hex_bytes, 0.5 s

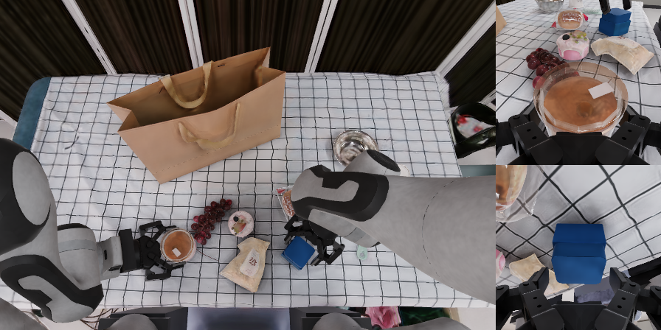R 138 792 86, -35 84 -41, 77 1 -64, 73. L -179 831 102, 84 49 23, 27 -1 -96, 85. Camera 860, 0 93 37, 100 0 0

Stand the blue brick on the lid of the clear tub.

8038048018008008002427F98167F080F7DF828003
